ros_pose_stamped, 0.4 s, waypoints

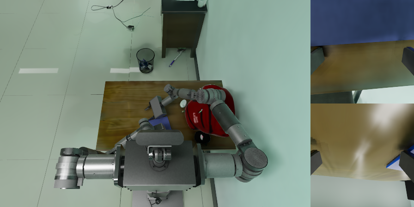R 467 71 20, -14 67 -73, -96 -27 -6, 80. L 280 -13 28, -1 -33 -95, 29 -90 31, 80. Camera -155 16 1344, 48 0 -88, -1 -100 0
right_pose: {position: {x: 0.4673, y: 0.0714, z: 0.0197}, orientation: {x: -0.746, y: 0.554, z: 0.276, w: 0.244}}
right_gripper: {position: 0.0800}
left_pose: {position: {x: 0.2796, y: -0.0133, z: 0.0276}, orientation: {x: 0.975, y: 0.146, z: -0.028, w: 0.163}}
left_gripper: {position: 0.0800}

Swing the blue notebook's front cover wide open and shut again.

right_pose: {position: {x: 0.4654, y: 0.0715, z: 0.0197}, orientation: {x: -0.748, y: 0.554, z: 0.274, w: 0.242}}
left_pose: {position: {x: 0.2838, y: -0.0112, z: 0.0377}, orientation: {x: 0.975, y: 0.143, z: -0.017, w: 0.170}}
